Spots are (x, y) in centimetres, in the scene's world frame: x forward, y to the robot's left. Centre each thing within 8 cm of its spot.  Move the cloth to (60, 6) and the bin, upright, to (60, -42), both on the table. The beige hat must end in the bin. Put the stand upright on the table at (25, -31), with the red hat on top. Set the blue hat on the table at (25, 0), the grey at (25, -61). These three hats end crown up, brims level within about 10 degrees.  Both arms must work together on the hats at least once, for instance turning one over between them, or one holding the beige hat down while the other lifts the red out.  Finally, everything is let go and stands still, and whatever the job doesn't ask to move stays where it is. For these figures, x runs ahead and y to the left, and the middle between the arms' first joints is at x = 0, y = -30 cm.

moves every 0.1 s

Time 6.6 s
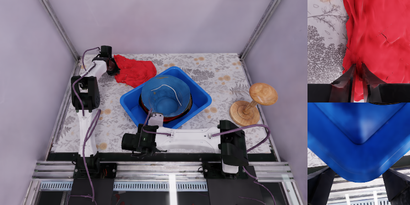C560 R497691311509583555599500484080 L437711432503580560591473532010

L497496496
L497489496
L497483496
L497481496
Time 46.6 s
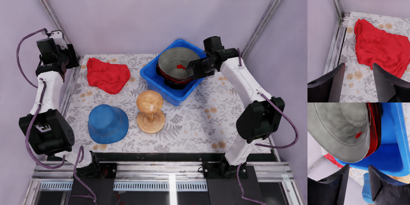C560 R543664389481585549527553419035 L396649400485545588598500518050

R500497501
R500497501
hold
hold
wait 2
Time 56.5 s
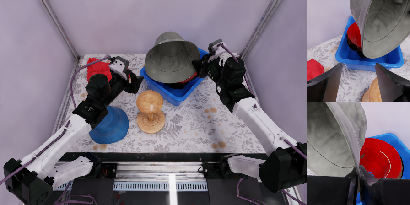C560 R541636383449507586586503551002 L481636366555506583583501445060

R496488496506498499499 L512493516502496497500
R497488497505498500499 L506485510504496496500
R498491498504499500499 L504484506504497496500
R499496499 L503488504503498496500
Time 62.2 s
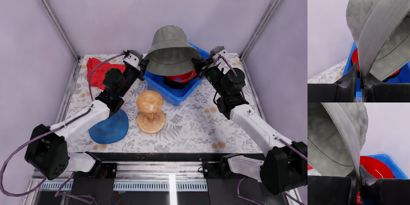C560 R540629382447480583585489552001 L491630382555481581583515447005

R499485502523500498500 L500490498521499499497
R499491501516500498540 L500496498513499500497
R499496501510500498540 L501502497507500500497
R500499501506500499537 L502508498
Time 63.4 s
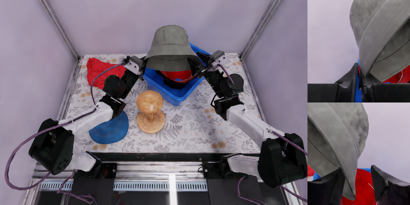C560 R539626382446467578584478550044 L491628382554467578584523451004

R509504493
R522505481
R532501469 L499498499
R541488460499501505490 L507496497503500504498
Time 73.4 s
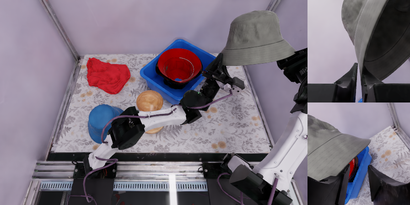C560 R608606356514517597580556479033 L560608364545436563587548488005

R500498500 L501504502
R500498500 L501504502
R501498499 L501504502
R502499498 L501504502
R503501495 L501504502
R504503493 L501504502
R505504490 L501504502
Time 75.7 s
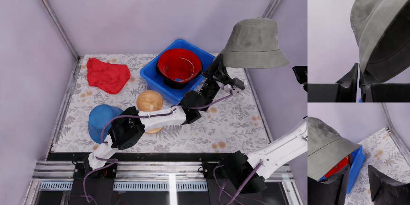C560 R619607343513514598582555482033 L560610364545437563586550488003

R501506498498502503500
R501504499
R502502500
hold
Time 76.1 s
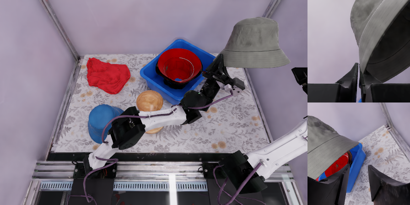C560 R619608343513516598580556480033 L561609364545437563586550488003

hold
hold
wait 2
L500504498500500504499
L499506497501499508499
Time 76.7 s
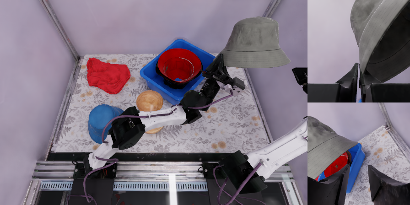C560 R619608343514516598580556479033 L561609364545437563586550488003

L495514494503498517499
L492522490505496527499
L488523486507495534499
L483511482510495535499
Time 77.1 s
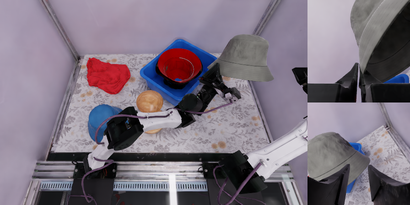C560 R619608343514516598580556479033 L561622363558450565570571492003

L480504479512496535499
L480505478512496536499
L489513478511497536499
L498521479509499535499
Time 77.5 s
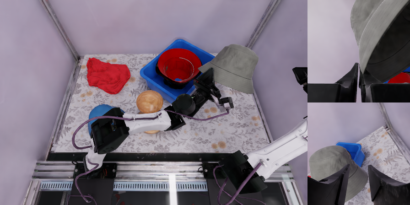C560 R619608343514516598580556479033 L556624359569464563544590502003

L514529479506503532499
L525536479504506529499
L537538479502509525499
L546537479500512521499
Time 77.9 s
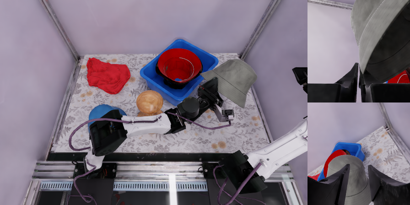C560 R619608343514516598580556479033 L563633354579482558520598504003

L555538480499513518499
L558542480498514518499
L550546482498514516499
L542547484498513515499
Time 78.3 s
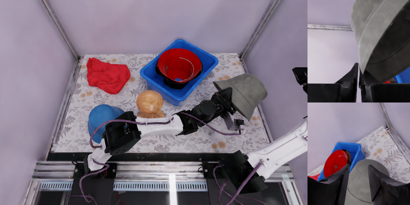C560 R619608343514516598580556479033 L580645349588496548505600500003

L526545488499511510499
L514541492500509506499
L506529493501507502499
L501520495501505500499
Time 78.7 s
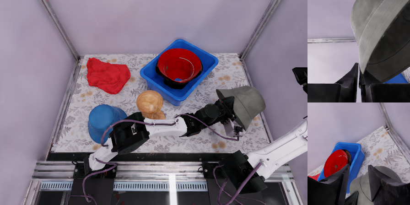C560 R619608343514516598580556479033 L586658347591505540496600498003

L498511496501503498499
L497507497
L497505498
L497505498
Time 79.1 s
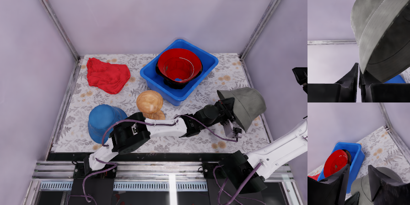C560 R619608343514516598580556479033 L586658346592503538497600499003

L497506499
L497506499
L498503500
hold
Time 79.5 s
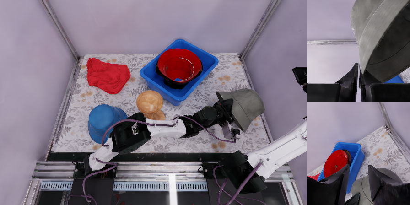C560 R619608343514516598580556479033 L585660346592503538497600499003

hold
hold
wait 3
R494499504499499501500 L499504499
R488499508498498503500 L497508499
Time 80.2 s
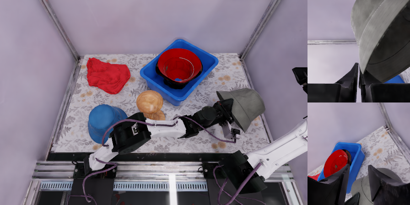C560 R619608343513516598580556480033 L585660346592502538498600499003

R472499519497496507500 L493517498
R460498528495495510500 L490523497
R450497535493495513500 L484525494500500500514
R450496537492497514500 L480524492500500501500
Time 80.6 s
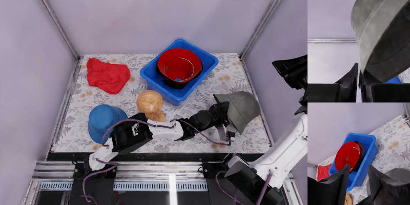C560 R603608353498520598578561489033 L582666345592501538499600500009

R453504538489501515500 L473530490498499505500
R457513539486505517500 L470529489497499507493
R457522538483508517500 L469532487496500509493
R458526537481511517500 L471535485495500510495
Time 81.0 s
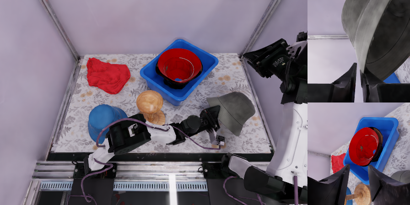C560 R582613365486533593569571486033 L573671342592500539499600501009

R457529536481512517500 L473542485495500511500
R457530536480513517500 L474544486494500511500
R456531536481513516500 L476548488494500512507
R455530536481513516500 L477551489494500513506
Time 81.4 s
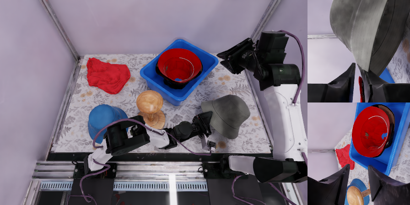C560 R564624375482550585557576468033 L565680339592504538496600500015

R458533534481513515500 L479554490493499514510
R461535532481512515500 L482550490494500512506
R470542528480513513500 L486549491494500510512
R475548524479513511500 L488549493494500508509
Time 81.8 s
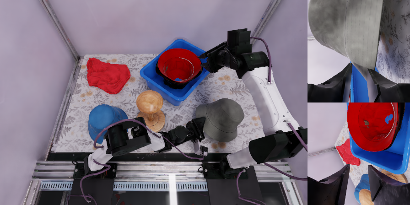C560 R550638384479565573543573448033 L560692336592514538486599497027

R482555519478513508500 L491550495495499508519
R487560515478513507500 L493546495495499507513
R492557512479512505500 L494534496494499509518
R495556509480510504500 L494522495493499511510
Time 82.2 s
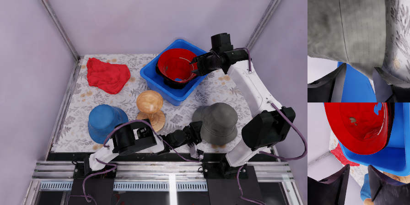C560 R545655390480577561532564430033 L558704335590521537479598494048

R497547505484508502500 L492513495491499516512
R497537501487506501500 L490509494489499521506
R498523498491504500500 L489501494488499524508
R499512497494502500500 L488500493487499527505
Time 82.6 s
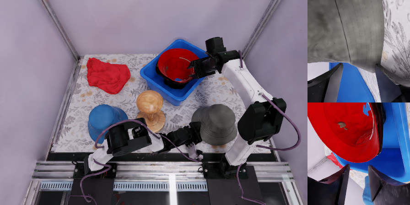C560 R544664391481582554527557422033 L555706335585538536464592487059

R499509496496501499500 L484500491489499522500
R500509496496501499500 L480500489491499516500
R500509496496501498500 L478502488494499511500
R500509496496500498500 L479505488495500508500
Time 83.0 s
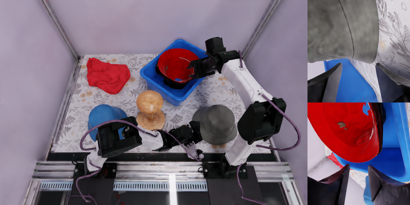C560 R544665391481582553526557422033 L552705333580550534454587483061

R500508497496500498500 L483506490496500507500
R501507498497500498500 L488504493496499505500
R502504499 L493499495497499503500
L495496496497499502500
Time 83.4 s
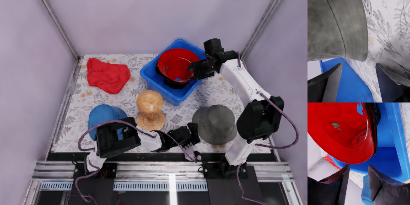C560 R544667390482585550527553419033 L549707332578552533451585482061

R501497501 L495496496497499502500
R501496502 L495496496497499502500
R500496502 L495497496497499502500
R500496501 L496500497498500502500
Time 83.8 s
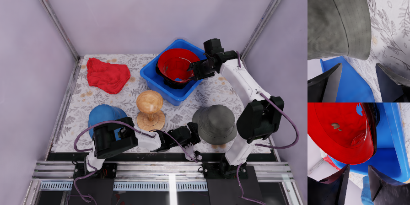C560 R544668390483585550527553419033 L549705331578553533451585480061

R500496501 L496504498499500503500
R500496501 L497507500
R500496501 L498505500
R500496501 L500502500
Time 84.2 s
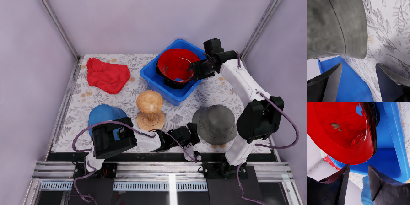C560 R544668390483585550527553419033 L548706331577555533449583479061

R500496501
R500496501
R500497501
R500497501
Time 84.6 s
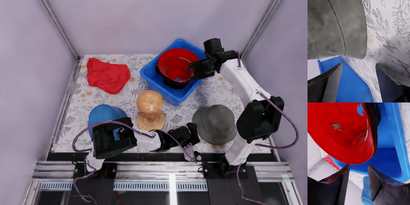C560 R544667390483585550527553420033 L548706331577555532449583479061

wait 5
R500503500
R499506501
R498515502
R497524504500500501500
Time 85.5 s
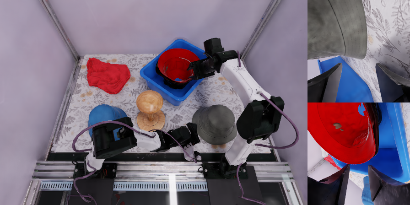C560 R544667390482584551527554420033 L548706331577555532449583479061

R497534505
R496540505
R494532509501501502500
R493524513
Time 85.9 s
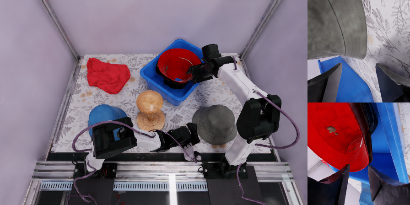C560 R544675391482584551527554420033 L548706331577555532449583480061

R493517514
R493515513
R494513510
R495509509
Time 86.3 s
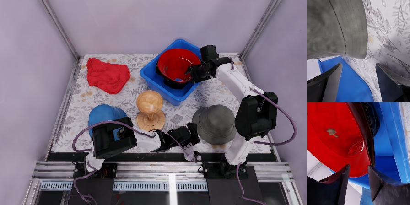C560 R543678393482584551527554420033 L548706331577555533449584480061

R495505508
R496504507
R496505506
R496505506
R496506506
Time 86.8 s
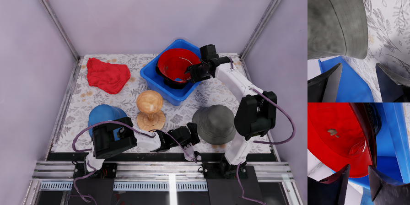C560 R543678394482584551526554420033 L548705331577555533449584480061

R497505505
R498503503
hold
hold
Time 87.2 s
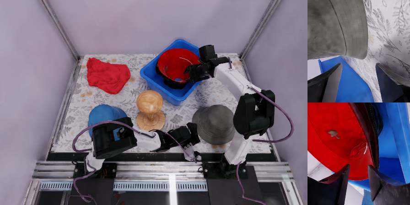C560 R542679395482584551525555420033 L548705331577555533449584480061

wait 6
R500501499 L499491500499499497500
R500502498 L498482499499499495500
R500504496 L494457498498498489500
R500506495499499500500 L491433496497497484500
R499506496 L488408495497496478500
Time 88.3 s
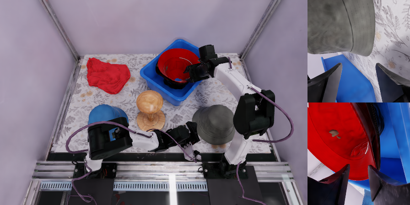C560 R542678396482583552525555420033 L547697331580549533455587479061

R499507496 L487395495496495475500
R499506498 L482403495494495476500
R499506500 L477417495492494480500
R499506502 L469433499490493484500
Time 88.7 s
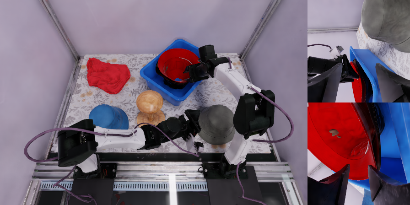C560 R541678396481583552525555421033 L545664330590525536483596477061

R498506504 L463440504488491486500
R498506506 L452446512485488487460
R497506508 L443450518483485487460
R497506510 L430459530480481489460
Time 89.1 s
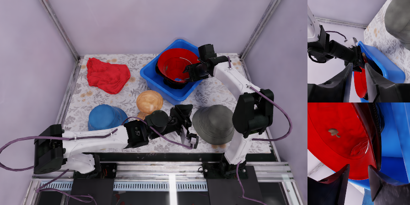C560 R541678396481584551526554420034 L534645330591515540500594466021

R497506511 L421467537477479490477
R498509511 L415475539474478492482
R499512510 L414480538472479493494
R500515510 L415483534471480492500
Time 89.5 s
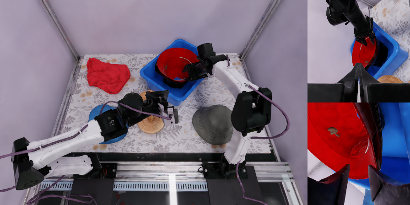C560 R540679397480584550526554420034 L509634344581514557520585451000

R500518511 L416484530470481491500
R500520510501501498491 L416492525469482491500
R501523509501501498491 L416498521467483490500
R502525506501501498482 L417506516466483489500
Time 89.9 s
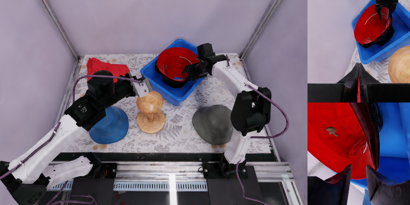C560 R540679397480584550526553420025 L482627357567521571541568440000

R503525503501501498487 L418511512464484488500
R504526501501501498483 L420518507463484486500
R505524501502501498490 L422522505462485485500
R505523501502501498488 L425530504461485484500
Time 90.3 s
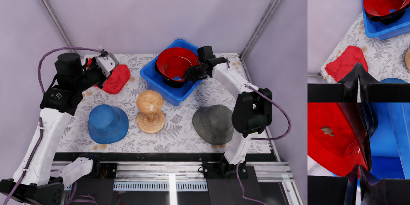C560 R540681395480585549526553419002 L453628365553535577564544437000

R504521504502501498500 L427534502460486482500
R504511506504501499500 L435532499463487482500
R504501506505501499500 L442527496466488482500
R504487505508502500500 L462520491474493485500
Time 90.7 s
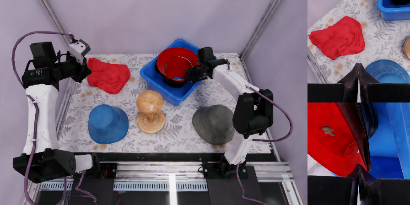C560 R540681395479584551526555420000 L428636371544552573580514442000

R505475504511502501500 L477514488480496488500
R506457499519502504500 L494508484487500492500
R508440494526502507500 L502501484493501494500
R509431491532502509500 L504499486496502496500
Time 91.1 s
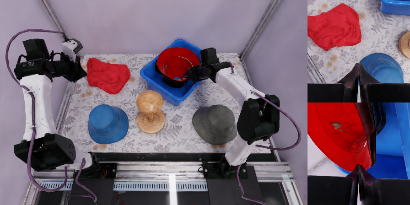C560 R540673393477576561524565428000 L424640371545558568582502443000

R507427493535501511500 L503498487497501496500
R505442499530501509500 L502498488498501497500
R505459503523501508500 L502497489498501497500
R504476505515501505500 L502497491
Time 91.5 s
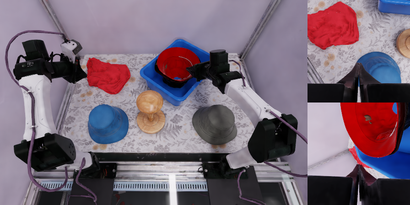C560 R541657392472555579518584448000 L424640369546559566582499443000

R504487503509501503500 L503496493
R505491501506501502500 L502496496
R505491500505501501500 L501497497
R505493499504501501500 L500497499
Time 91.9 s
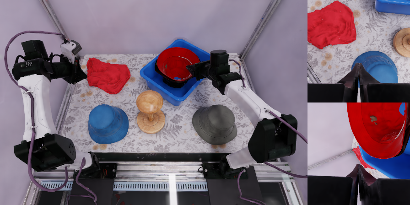C560 R541656393471551581517586451000 L425640368548559565582497442000

R505494498503501501500 L500497500
R505494498 L500498500
R504494499
R501497499
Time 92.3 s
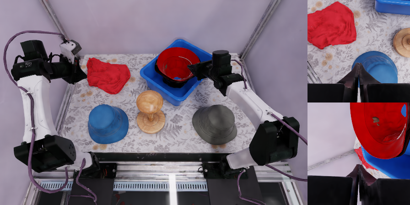C560 R542654393471549582515587454000 L425639367548558566582498442000

R500500499
R499503499
R499502500
R499502500
R499502500
R499502500
hold
R499502500
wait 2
R500506500495500498535
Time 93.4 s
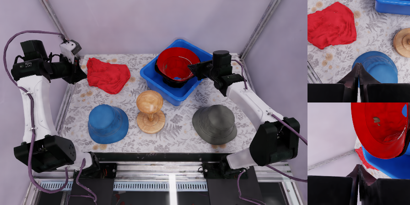C560 R542654392471549583515587454002 L425639367548558566582498442000

R500509501491500497535
R499518501481500494529
R499525503472500491500
R499533501467499488500
